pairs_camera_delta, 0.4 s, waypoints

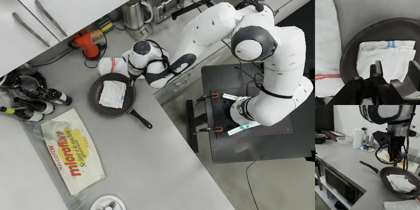R -150 -142 1040, -26 27 93, -13 94 -31, 41. Camera 1448, 0 -19 -98

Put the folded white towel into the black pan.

position x=-6 y=-1 z=-2 rotation rx=-0.5 ry=-1.0 rz=-0.5 grip=-1
